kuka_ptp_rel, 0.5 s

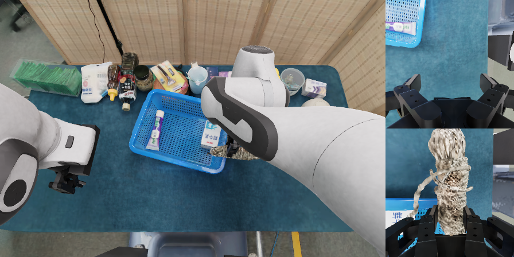R joints 3 13 10 -122 6 111 58, 444 -124 164, -42 4 -91, -91 4 42, 34. L joints 0 -41 0 -154 0 113 45, 329 250 314, 0 1 -100, -100 0 0, 85. Camera 231 -21 843, 37 3 -93, 7 -100 0

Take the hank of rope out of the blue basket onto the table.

R: PTP_REL {A1 -2.92, A2 -1.29, A3 -2.38, A4 -2.14, A5 -2.51, A6 0.28, A7 -6.89}
R: GRIP(0.3)
